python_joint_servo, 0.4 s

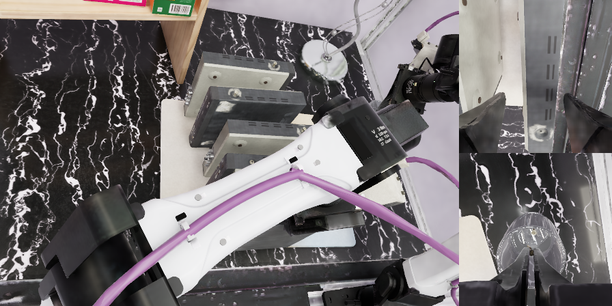R joints -17 103 78 -31 0 0, 416 -431 121, 54 -17 -82, -29 -96 0, 5. L joints -67 111 113 -73 8 22, 153 -73 207, 2 -35 -93, -100 1 -3, 56. Camera 5 202 697, 42 -33 -85, -14 -94 29
right.servo_j([-0.301, 1.797, 1.358, -0.539, 0.005, -0.004])
right.gripper.move(0.005)
left.servo_j([-1.171, 1.938, 1.975, -1.268, 0.132, 0.392])
left.gripper.move(0.056)

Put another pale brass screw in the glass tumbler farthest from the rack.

right.servo_j([-0.300, 1.825, 1.322, -0.485, 0.006, -0.004])
right.gripper.move(0.000)
left.servo_j([-1.186, 2.004, 1.903, -1.247, 0.101, 0.388])
left.gripper.move(0.046)
